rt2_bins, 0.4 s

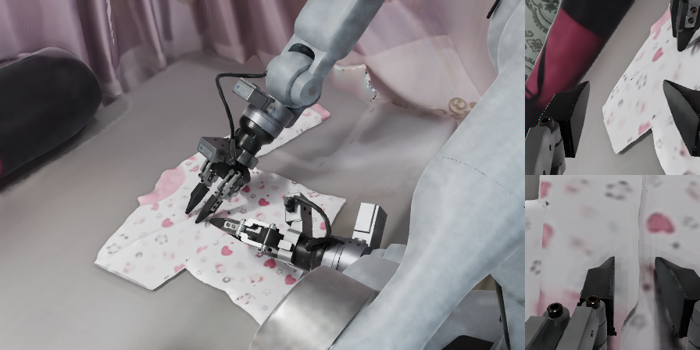R 512 144 21, 27 72 -64, 94 -35 0, 30. L 408 201 86, 98 -4 -17, -16 -57 -80, 55. Camera 22 733 719, 40 -67 -63, -86 -51 0

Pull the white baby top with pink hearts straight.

0 128 128 128 128 128 128 255 128 128 128 128 128 128 111
